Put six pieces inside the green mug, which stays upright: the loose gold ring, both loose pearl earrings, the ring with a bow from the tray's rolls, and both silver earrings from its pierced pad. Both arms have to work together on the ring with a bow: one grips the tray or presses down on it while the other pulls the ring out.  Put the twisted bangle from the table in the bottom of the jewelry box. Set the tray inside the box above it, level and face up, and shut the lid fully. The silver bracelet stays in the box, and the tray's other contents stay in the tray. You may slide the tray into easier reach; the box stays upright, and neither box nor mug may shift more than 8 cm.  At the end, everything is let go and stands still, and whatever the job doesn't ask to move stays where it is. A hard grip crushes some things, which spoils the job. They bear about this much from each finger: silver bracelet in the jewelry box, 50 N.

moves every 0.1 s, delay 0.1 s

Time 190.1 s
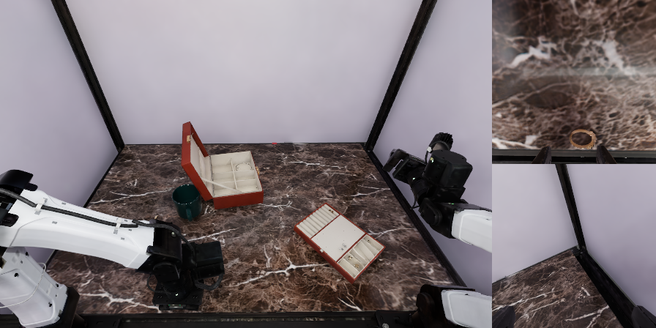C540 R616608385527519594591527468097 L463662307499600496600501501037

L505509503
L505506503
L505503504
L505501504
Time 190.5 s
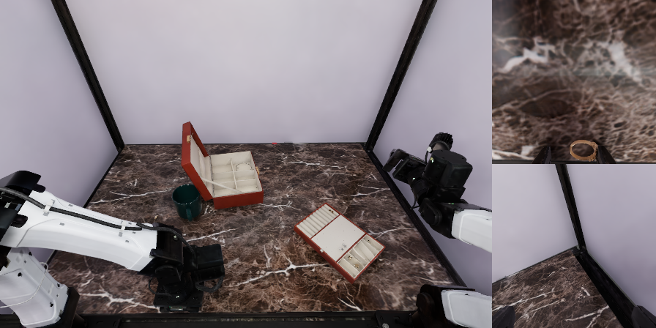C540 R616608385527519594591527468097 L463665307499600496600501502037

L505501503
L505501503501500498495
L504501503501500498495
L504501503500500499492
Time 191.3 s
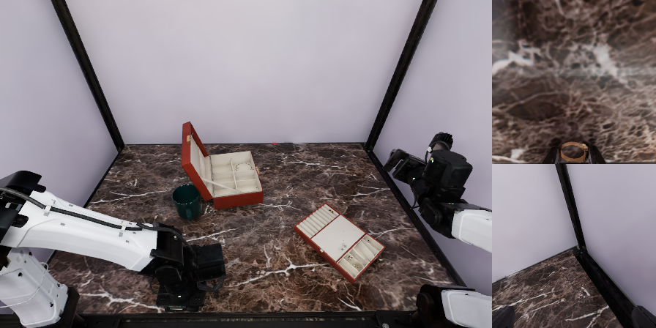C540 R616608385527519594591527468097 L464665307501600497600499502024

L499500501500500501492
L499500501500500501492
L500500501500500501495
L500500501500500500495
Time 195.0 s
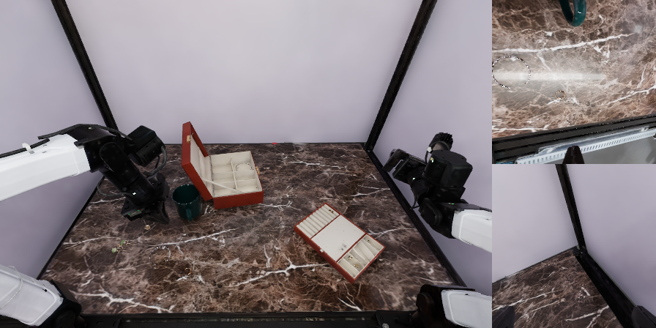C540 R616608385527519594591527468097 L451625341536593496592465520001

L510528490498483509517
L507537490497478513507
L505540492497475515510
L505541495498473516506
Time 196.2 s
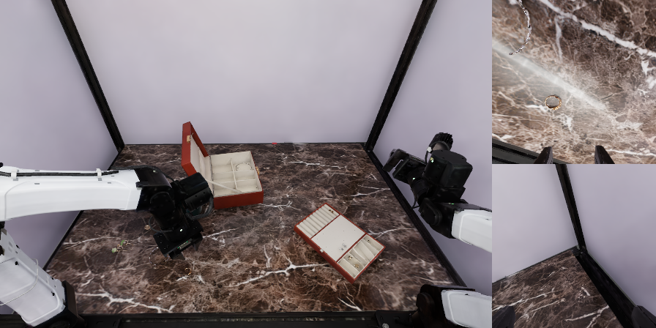C540 R616608385527519594591527468097 L462648332513599501577489563034

L489523500500495508500
L488524499500497508500
L488524498500498508500
L488523498500498508500
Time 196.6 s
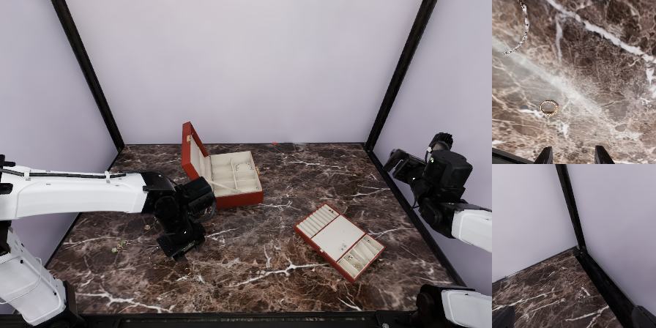C540 R616608385527519594591527468097 L463651332513599502574489566034

L488523499500499508500
L488522499500499508500
L487520499500499508500
L487516498500499507500
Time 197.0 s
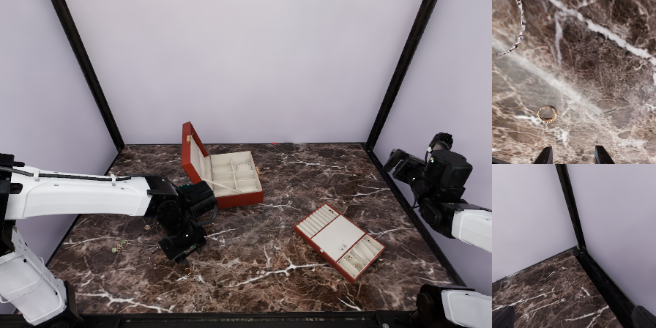C540 R616608385527519594591527468097 L463653333512599502574490567034

L486514498500499507500
L486514497500500508500
L486513497499500508500
L487511498499500507500
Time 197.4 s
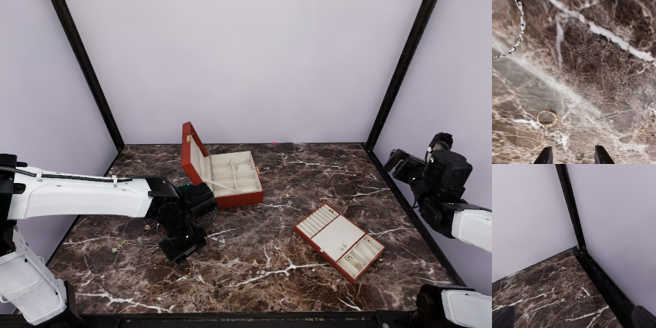C540 R616608385527519594591527468097 L463655333511599503573490567034

L490508498499500505500
L493504499500500503500
L496501500
hold
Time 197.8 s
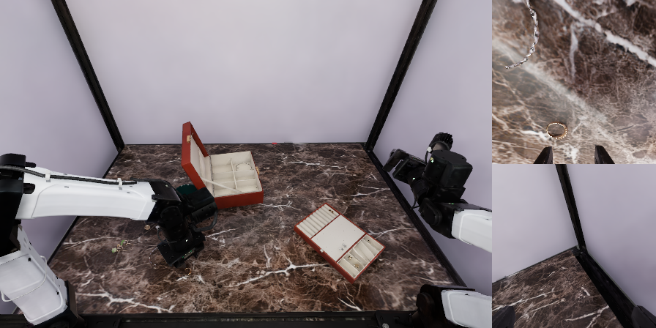C540 R616608385527519594591527468097 L460657332506600502574494567034

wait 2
L497501492497502501500
L494502485495503503500
L494502485495503503500
L496501487495503502500
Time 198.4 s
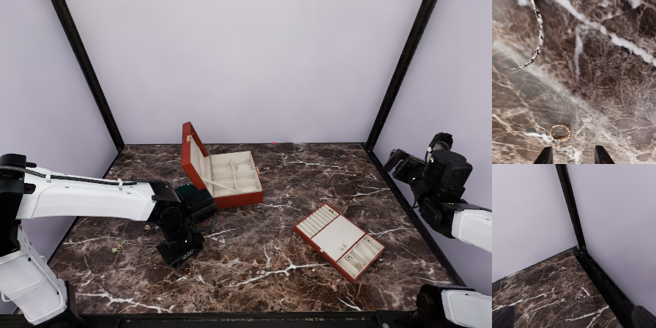C540 R616608385527519594591527468097 L459658331505600502574495567034

L498500491496502501500
L499500493497501500500
L500499493497501500500
L500503494497501499500
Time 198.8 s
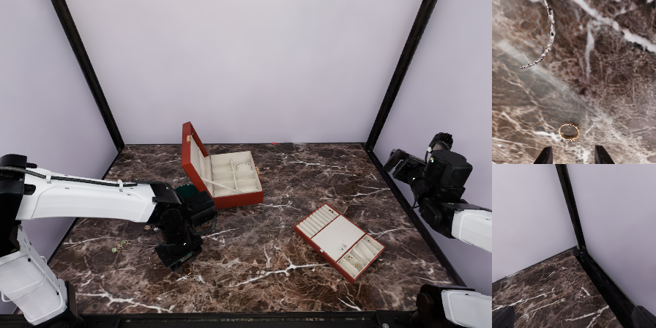C540 R616608385527519594591527468097 L459658330503600500575497566034

L501506494
L501510496
L503511498
L505508500
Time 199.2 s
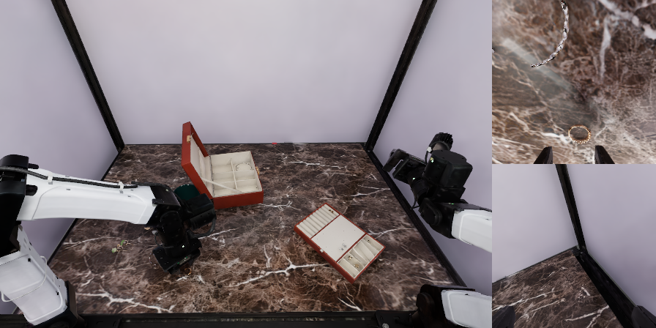C540 R616608385527519594591527468097 L457659328502600497575500566034

L506508501
L507508502
L506508502
L506509501
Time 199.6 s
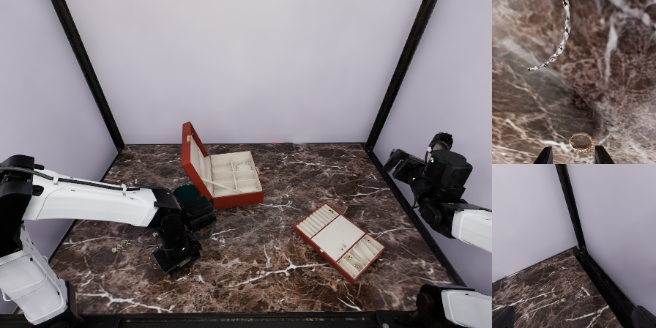C540 R616608385527519594591527468097 L457662328502600497575500566034

L505510501
L505508501
L505506501
L506503502
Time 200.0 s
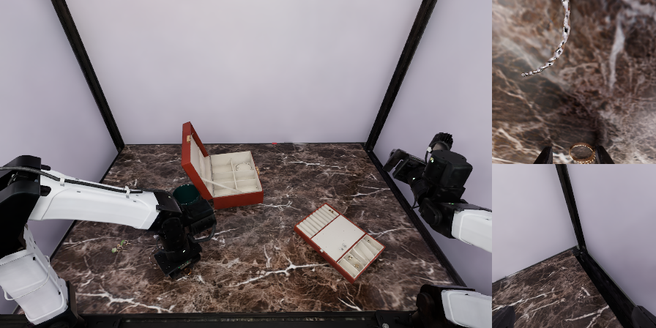C540 R616608385527519594591527468097 L457664328502600498575500566034

L505503501
L505502501
L505502501500501499495
L504501501500501499495
L504501501500501499492
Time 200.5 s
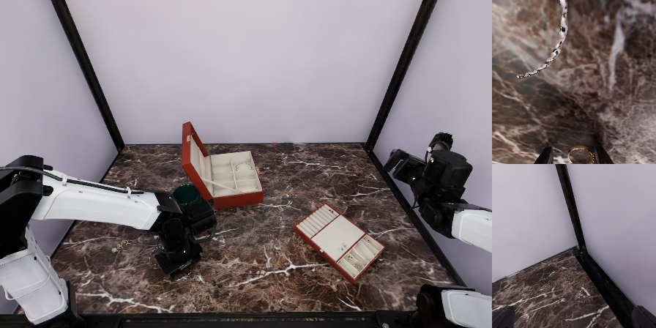C540 R616608385527519594591527468097 L457665328502600498575500566032

L503500501500501500492
L502500500500501500492
L501500500500501500492
L501500499500500500492
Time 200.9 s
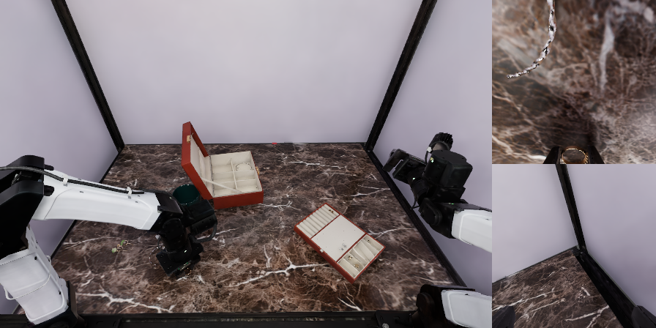C540 R616608385527519594591527468097 L458665329503600499575498566022

L500500499500500500492
L500500499500500500492
L500500499500500501495
L500500500500500501495
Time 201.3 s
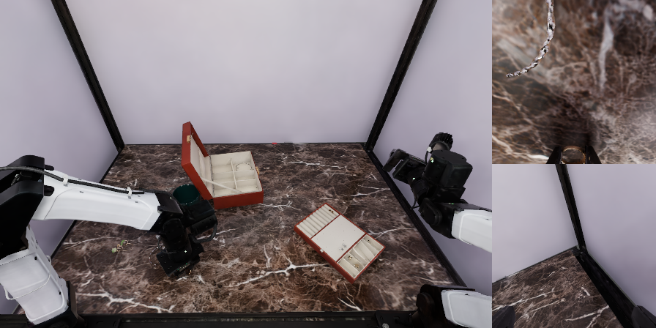C540 R616608385527519594591527468097 L458665328503600499575498566019

L500500500500500500506
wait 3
L500489501
L499478501
L496463512499496496500
L493450524498493492500
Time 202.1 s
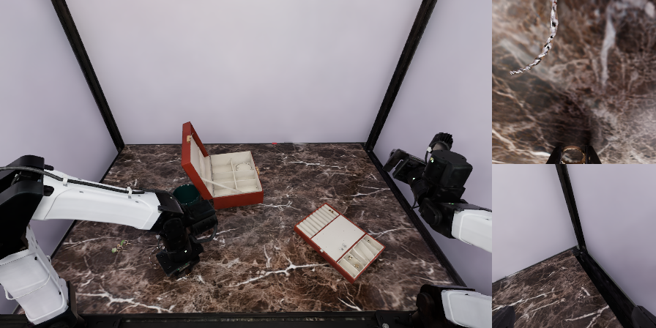C540 R616608385527519594591527468097 L458664328502600497576500565019

L487443540497488486500
L481442550497485483500
L479445550495485481500
L480448547495486480500
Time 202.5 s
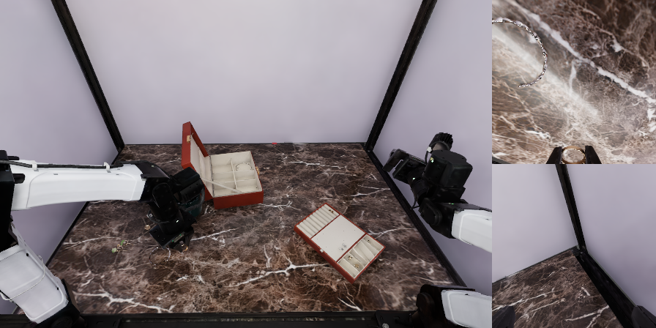C540 R616608385527519594591527468097 L455651341515599497565493576019

L483447546494487479500
L484447546495487478500
L487455542494487480500
L489465536492487483500
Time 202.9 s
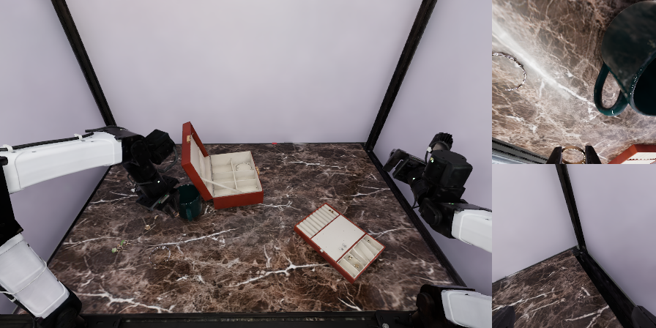C540 R616608385527519594591527468097 L448637358534594498548485587019

L494476523492490487500
L496482521492487489500
L497486522492483490500
L497491527490478491500
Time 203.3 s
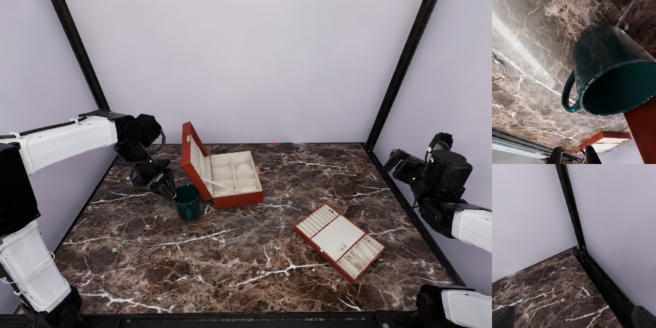C540 R616608385527519594591527468097 L446632368544590497535486593019

L497495531489474492500
L502503530489473493500
L506509530490473494500
L513514524494479495500
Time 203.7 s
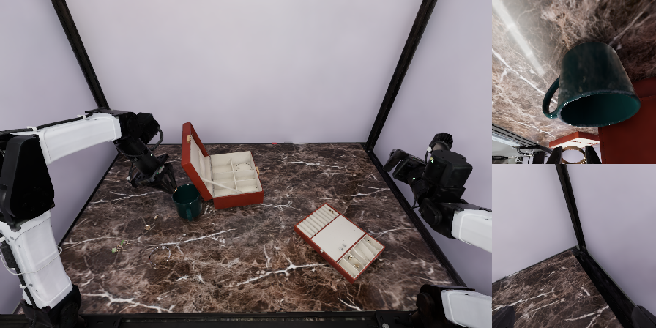C540 R616608385527519594591527468097 L445635375548587496515496599019

L517515520498484495500
L515509515501490495500
L515509508501494496500
L514510504500496496500
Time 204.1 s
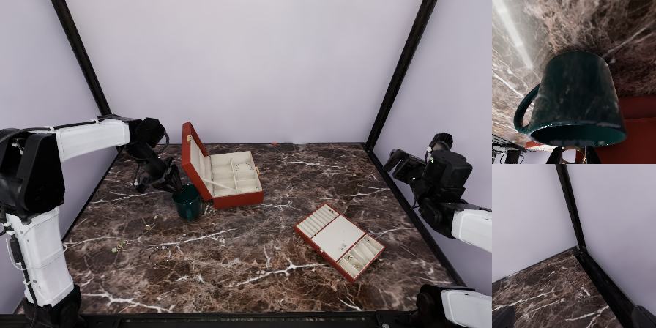C540 R616608385527519594591527468097 L448641380550587499501500600019

L513511503500497497500
L510508501500497497500
L509505502501497497500
L508503502501497497500
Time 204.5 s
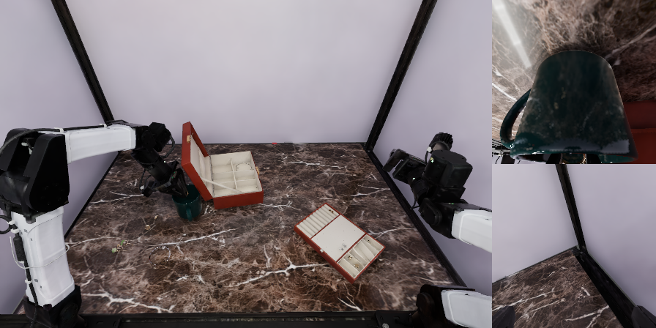C540 R616608385527519594591527468097 L451645380550586499500501600019

L508504502501498498500
L508504502500498498500
L508505502
L506505501500498498500
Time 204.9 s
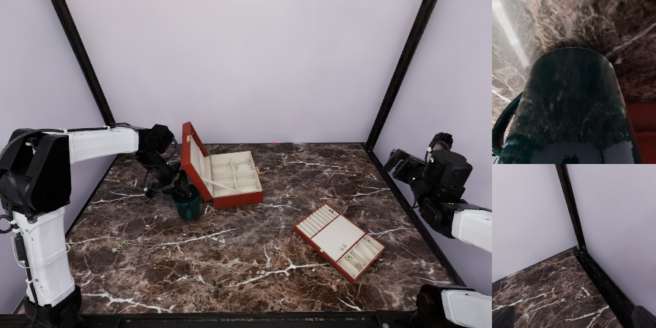C540 R616608385527519594591527468097 L453647381551586500500500600019

L504502501500498498500
L502500500500498498500
L502498501500498498500
L502498500
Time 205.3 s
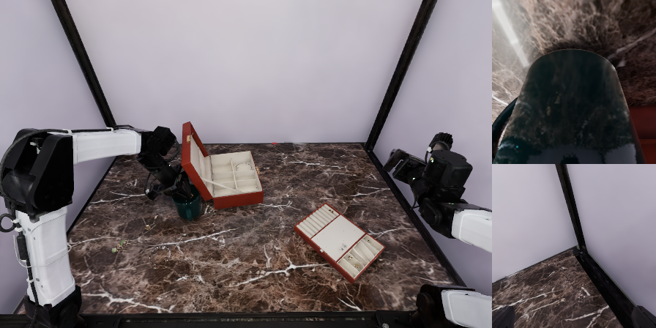C540 R616608385527519594591527468097 L454648381551586500500500600019

L501498500
L501498500
L501497500
L501497500
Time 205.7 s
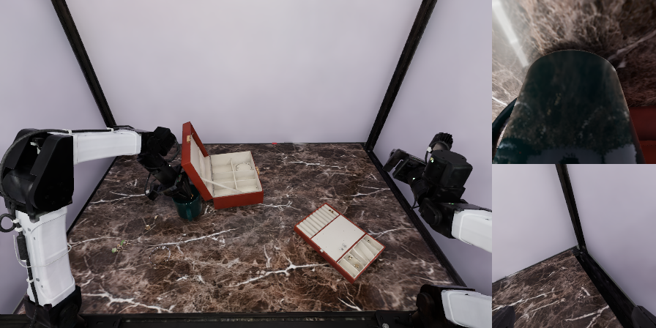C540 R616608385527519594591527468097 L454648381551586500499500600019

L501496500
L500497500
L500496501
L500496501
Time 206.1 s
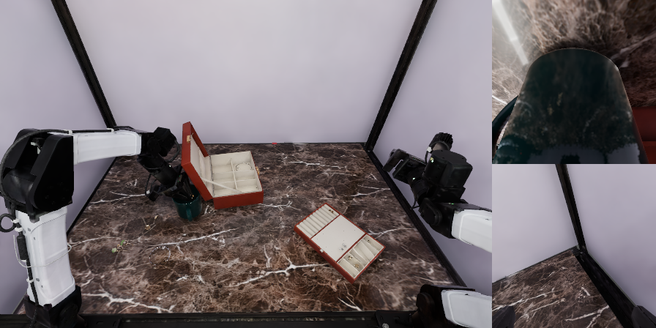C540 R616608385527519594591527468097 L454649381552585500498501600019

L499496501
L500496501
L499497501
L499497501
L499497501
L500497501
L500497500
L500497500
L500497501
L500498500
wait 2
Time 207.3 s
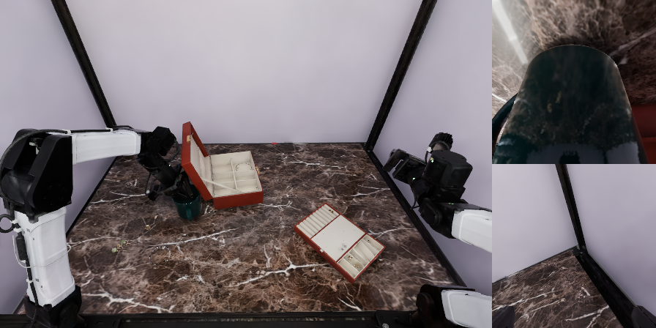C540 R616608385527519594591527468097 L454648381552585501498501600019

hold
L500500500500500500514
L500500500500500500508
L500499500500500500505
hold
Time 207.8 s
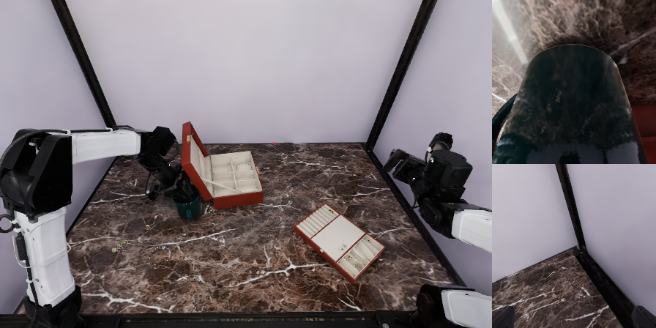C540 R616608385527519594591527468097 L454648381552585501498500600029

L498491500
L496484500
L491476500
L488469501
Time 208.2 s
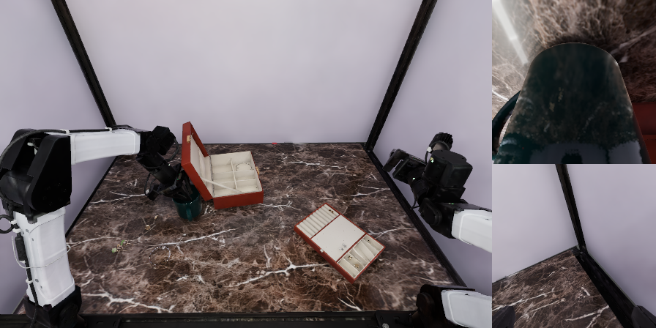C540 R616608385527519594591527468097 L454646380552585500498501600028

L481464501
L477463499501501501500
L467475493502506505500
L460487487503511508500
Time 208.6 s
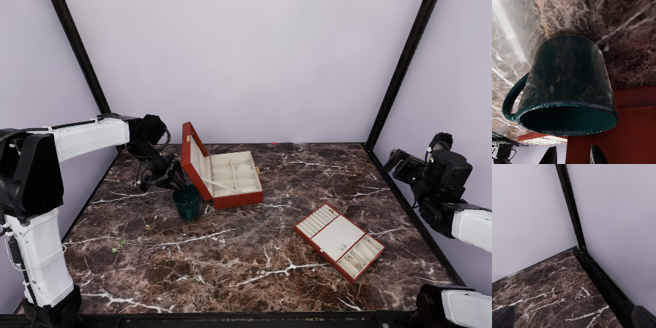C540 R616608385527519594591527468097 L449637382552585503497498600028

L466498487502511509500
L465512486503513513500
L465524484503515517500
L464533483503516522500
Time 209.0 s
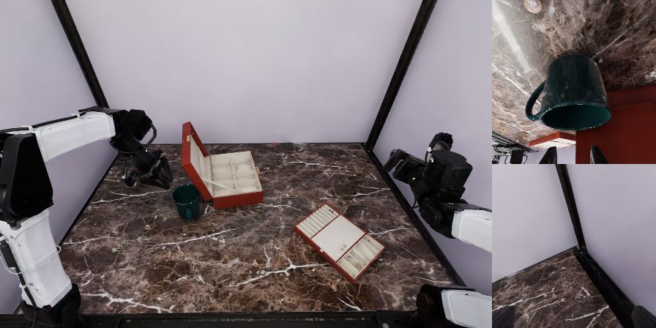C540 R616608385527519594591527468097 L440634379548588503505494600028

L465535486503516525500
L468534490504514527500
L471533493504514527500
L476533495504512525500
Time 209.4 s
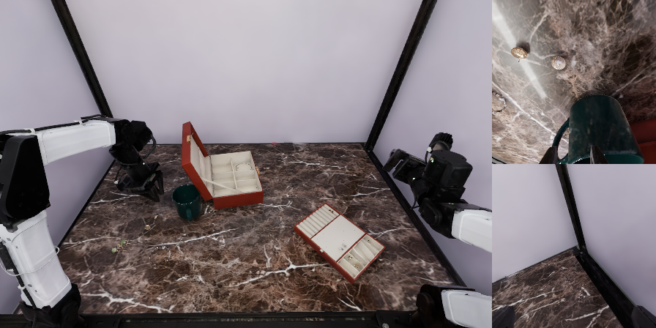C540 R616608385527519594591527468097 L431643374530595498519496598028

L481530498504511522500
L483528501504508519500
L485524502503507516500
L488523502502505512500
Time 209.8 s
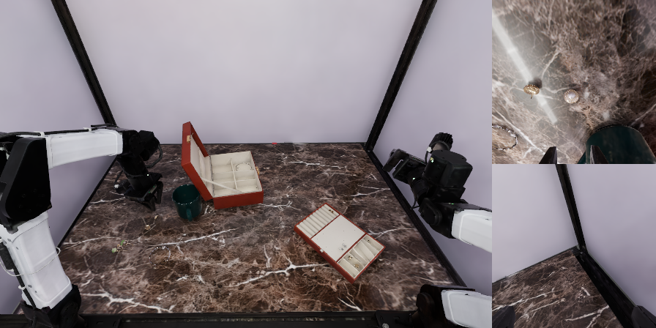C540 R616608385527519594591527468097 L427650372514599499528497596028

L490521502501504510500
L492521501500503508500
L494521501499503507500
L495522500498503507500
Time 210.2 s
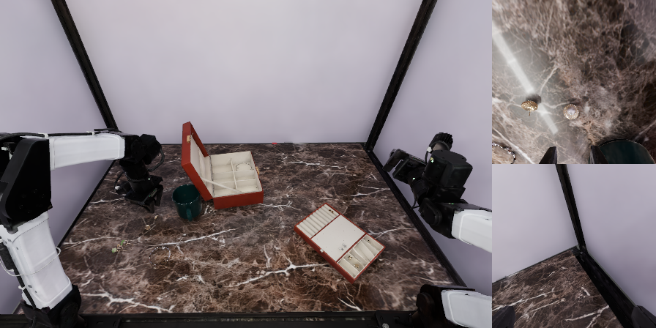C540 R616608385527519594591527468097 L426653373510600502530496595028

L495523499498503507500
L494523498497503507500
L494521497497503506500
L494518497497502506500
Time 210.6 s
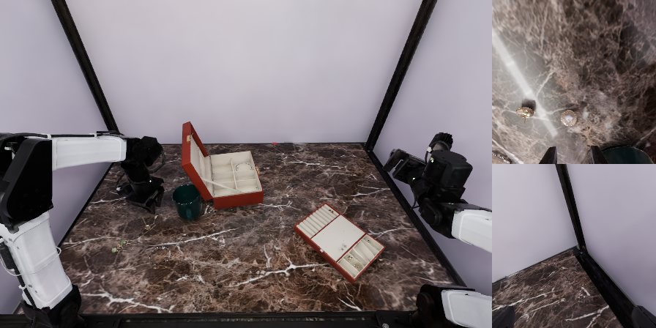C540 R616608385527519594591527468097 L426654373509600503530495595028

L495516497497502506500
L494516497497502506500
L494515497497502506500
L495514497497502505500
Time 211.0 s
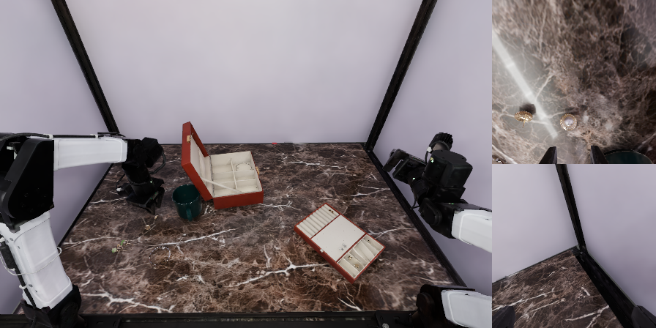C540 R616608385527519594591527468097 L425656373507600502531495595028

L496509497497502504500
L498503499
hold
L500498501
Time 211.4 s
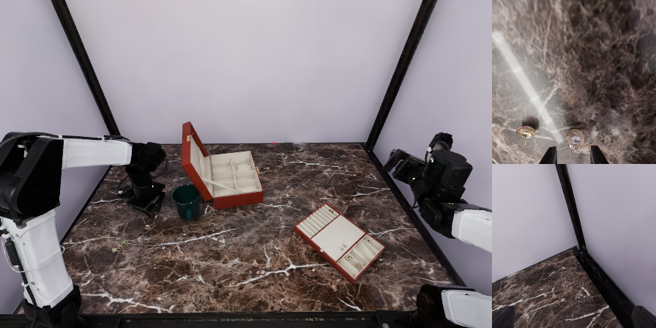C540 R616608385527519594591527468097 L424659372503600499533499595028

L501498501
L501498501
L501498502
L502498502
L502498502
L501498502
L501498502
L501498501
hold
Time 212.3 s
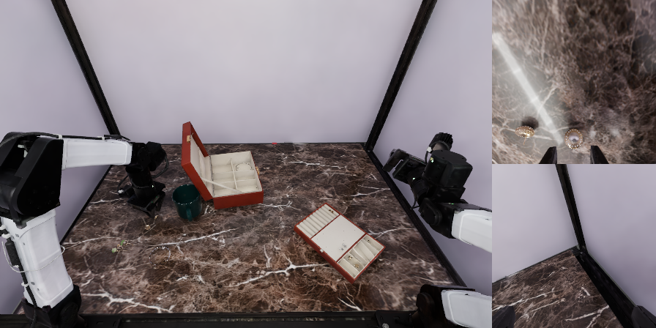C540 R616608385527519594591527468097 L424659373503600500533499594028

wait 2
L501504499
L501508498
L501508498
L502511498500499499500
L502513497
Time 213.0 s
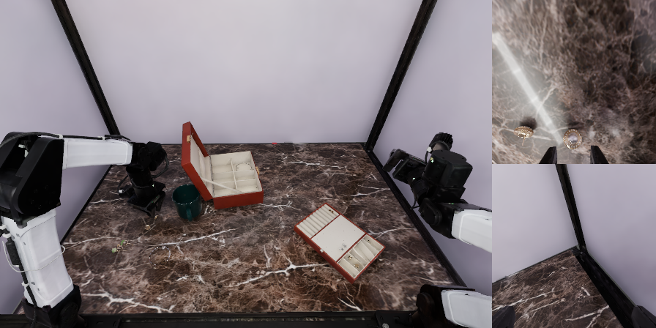C540 R616608385527519594591527468097 L424659373503600500533499594028

L501515496
L501517494
L501517493
L501516494
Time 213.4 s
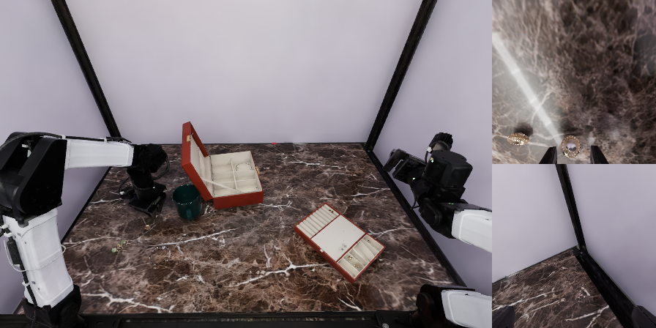C540 R616608385527519594591527468097 L425661373503600500533499594028

L501513495
L501510495
L501508495
L500508494
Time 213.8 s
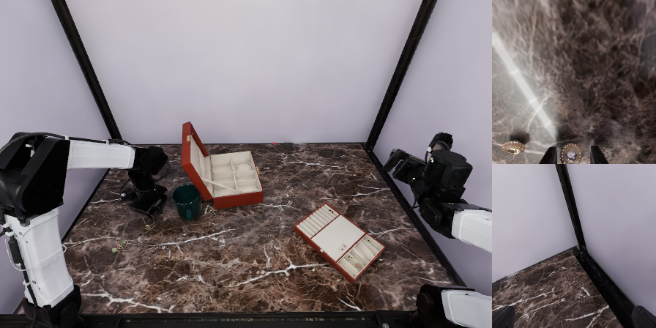C540 R616608385527519594591527468097 L425663373503600501533498594028

L500508494498499499495
L500508494498499499495
L500506495498499499492
L500504497499499499492
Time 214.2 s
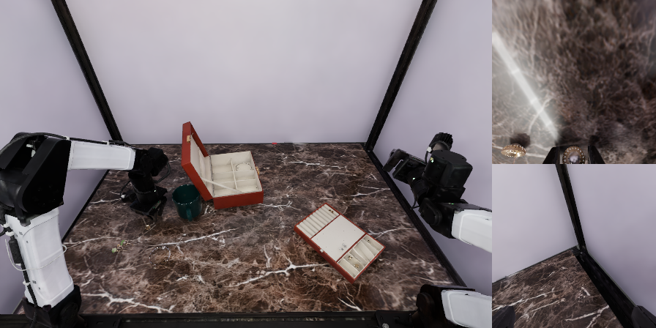C540 R616608385527519594591527468097 L425664372504600500533499594023

L500502499500499500492
L499501498499499500492
L499501497499499500493
L499501497499500500494
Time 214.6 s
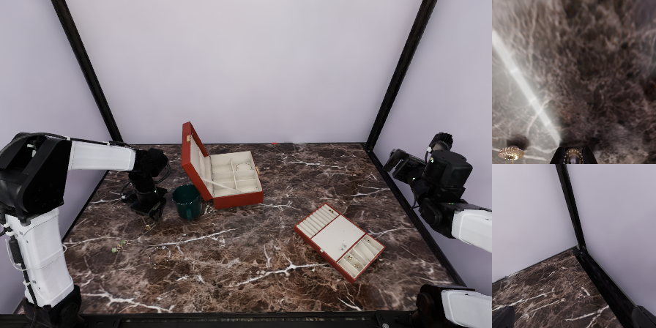C540 R616608385527519594591527468097 L425665372504600500533498594015

L499501497499500500495
L499501497499500500495
L499501497499500500506
L499501497
L499501497
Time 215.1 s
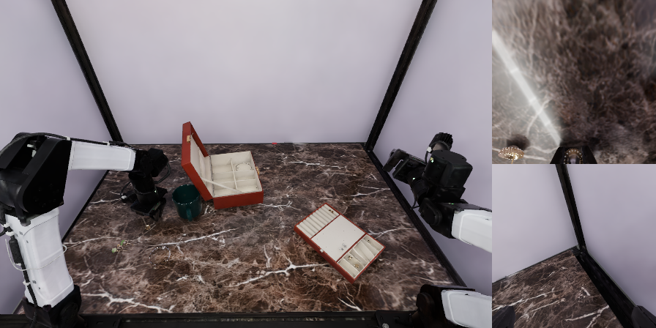C540 R616608385527519594591527468097 L425665372504600500533498595014

L499501497
L499501497
L499501497
L499501497
L499501497
L499492497
L499483497
L501470499498499498500
L504457501497498495500
L510442508496495490500
L515435512496492485500
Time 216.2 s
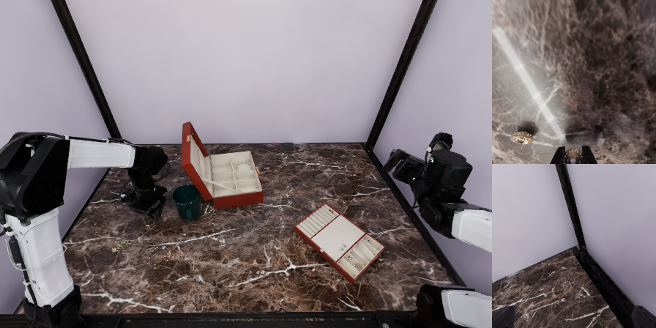C540 R616608385527519594591527468097 L426661372506600497532501595014

L517433510493490481500
L517437505490489479500
L519440502487489478500
L522444500485489478500
